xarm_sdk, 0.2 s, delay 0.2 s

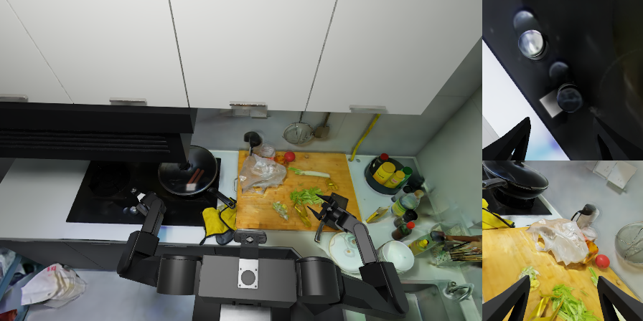R 397 -295 241, 67 69 -26, 73 -55 40, 63. L 405 495 80, 22 31 -93, 83 -56 1, 59. Camera -183 26 1368, 57 1 -82, 4 -100 2
right.set_servo_cartesian([397.4, -295.1, 240.9, 123.4, -61.4, 105.9])
right.set_gripper_position(538)
left.set_servo_cartesian([405.4, 495.3, 79.8, 179.4, -22.3, 56.4])
left.set_gripper_position(505)

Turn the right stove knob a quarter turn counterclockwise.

finish()
